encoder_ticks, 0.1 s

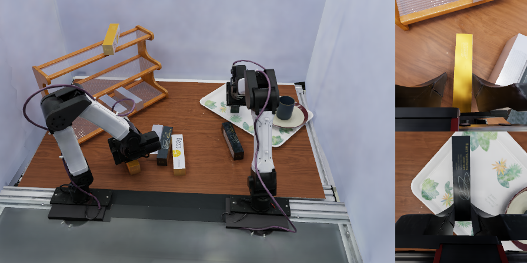R joints 9 120 79 -1 2 3, 526 -230 48, 73 7 -68, 8 -100 -1, 37. L joints -60 87 32 -35 -56 -89, 204 194 28, 71 41 -57, 50 -86 0, 63. Camera -719 -123 1005, 74 3 -67, 5 -100 1
2152,3409,2941,2037,2075,2083,37,1365,3037,2417,1651,1415,1032,63

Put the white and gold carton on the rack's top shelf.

2153,3410,2917,2044,2082,2079,0,1368,3040,2418,1652,1416,1037,62
